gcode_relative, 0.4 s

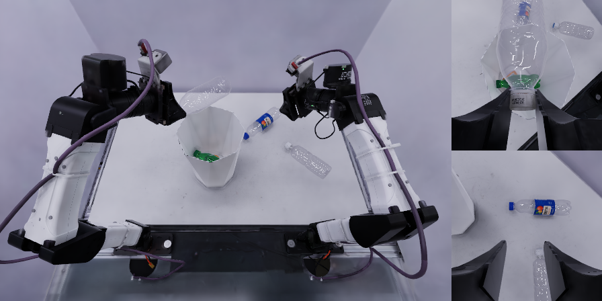R 365 -188 343, 68 50 -53, 65 -75 13, 48. L 276 134 418, 61 -63 -48, -60 -76 23, 28. Camera -111 9 854, 51 0 -86, 0 -100 0

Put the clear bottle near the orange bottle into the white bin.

T1 G91 G1 X0.0 Y0.0 Z0.0 A0.0 B0.0 C0.0 S48.0
T2 G91 G1 X-25.6 Y-11.3 Z-18.9 A7.4 B12.3 C2.0 S0.0
